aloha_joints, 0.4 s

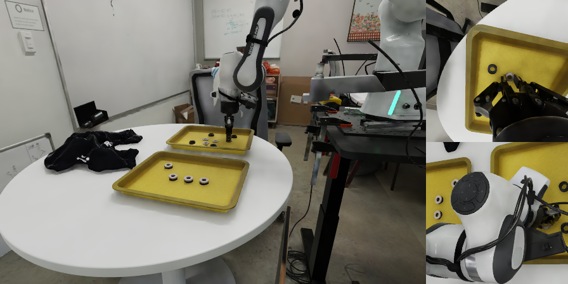R joints 1 48 -2 -119 7 168 -16, 543 -20 15, 1 0 -100, -17 99 0, 23. Camera 403 872 342, 21 -91 -36, -97 -22 -1
[0.018, 0.844, -0.038, -2.083, 0.116, 2.940, -0.278, 0.28]

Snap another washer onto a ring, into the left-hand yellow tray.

[0.053, 0.776, -0.051, -2.103, 0.117, 2.879, -0.253, 0.00]
